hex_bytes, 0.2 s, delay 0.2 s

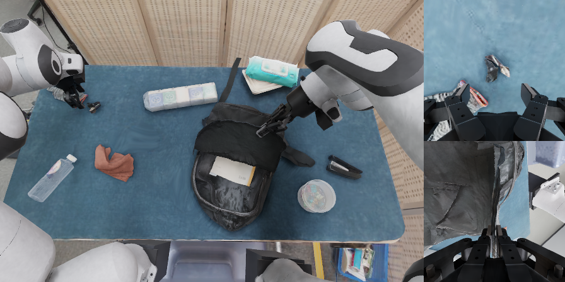R 154 598 268, -62 73 -29, -29 -55 -78, 5. L -497 764 476, 0 100 -3, 24 -3 -97, 70. Camera 841, 1 93 36, 100 -1 0

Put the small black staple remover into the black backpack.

800800800800800800FFF7E980B80B80D7F665C2CC
